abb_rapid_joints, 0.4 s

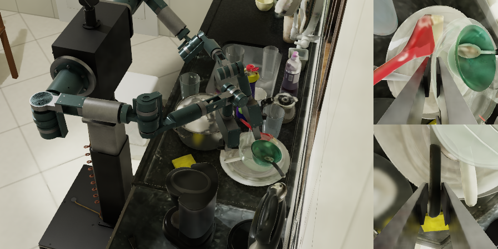R joints 2 92 -6 -48 94 85 19, 590 -94 76, 4 2 -100, 52 -85 1, 17. L joints -146 -107 147 -58 -28 79 -86, 689 -15 83, 36 -25 -90, 39 -83 39, 6. Torso joints 157. Base. Head 0 52. Camera 823 -1440 1510, -20 69 -70, 96 28 0
T_ROB_R: MoveAbsJ [1.8,92.1,-5.9,-48.5,94.2,84.5,19.2], vmax, fine, tool0;
T_ROB_R: g_MoveTo 17.2;
T_ROB_L: MoveAbsJ [-146.1,-107.1,146.8,-57.9,-28.0,78.9,-86.4], vmax, fine, tool0;
T_ROB_L: g_MoveTo 6.3;
Set_torso [157.4];
Set_base [0.0,0.0,0.0];
Set_head [0.0,52.0];

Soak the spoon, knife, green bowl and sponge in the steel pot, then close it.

T_ROB_R: MoveAbsJ [2.7,89.8,-6.1,-53.6,94.5,84.3,21.8], vmax, fine, tool0;
T_ROB_R: g_MoveTo 0.0;
T_ROB_L: MoveAbsJ [-146.1,-107.1,146.8,-57.8,-28.1,79.0,-85.7], vmax, fine, tool0;
T_ROB_L: g_MoveTo 0.0;
Set_head [0.0,51.9];
